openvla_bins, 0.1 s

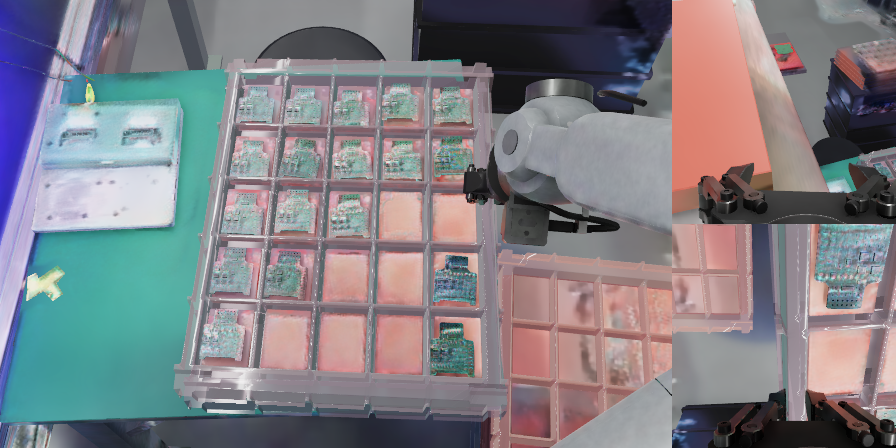R 194 -32 969, 2 11 99, -100 -7 3, 19. L -503 -178 525, 27 -39 88, 95 23 -18, 89. Camera 902, -3 -48 -87

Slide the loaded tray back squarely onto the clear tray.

128 128 128 128 128 128 0 128 128 128 128 128 128 255
